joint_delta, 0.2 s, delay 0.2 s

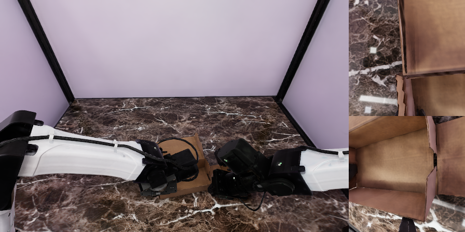R joints 62 84 41 -14 -1 57, 183 -104 54, 28 48 -83, 7 -88 -48, 0. L joints -68 118 81 -47 -24 -72, 216 57 27, 42 6 -91, 10 -99 -2, 14. Camera -87 1 580, 76 0 -65, 0 -100 -1

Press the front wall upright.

R490492501486470451500 L499505506491497478508
